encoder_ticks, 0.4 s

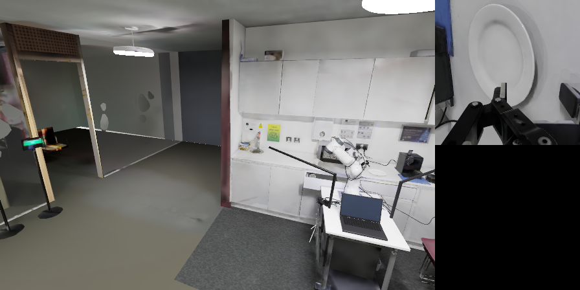R joints -95 -49 90 -151 13 161 -21, 454 -215 56, 11 -72 -69, -9 68 -73, 65. Camera -2589 581 1160, 88 36 -30, 37 -93 0
966,1489,3072,329,2200,3879,1815,65

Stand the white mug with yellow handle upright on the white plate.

1175,1561,2785,346,2209,3655,1684,88
